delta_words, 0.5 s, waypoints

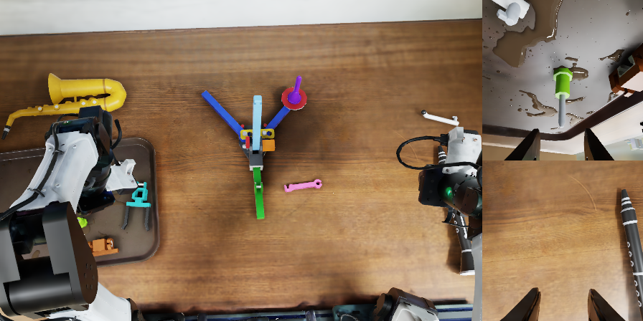R 352 697 233, 5 87 49, 99 0 -11, 32. L -327 801 207, -41 88 -25, 53 1 -85, 29. Camera 890, 0 93 36, 100 0 0

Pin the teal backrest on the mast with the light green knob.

R right 0 close 1 L left 6 up 1 ccw 1 tipleft 1 open 1
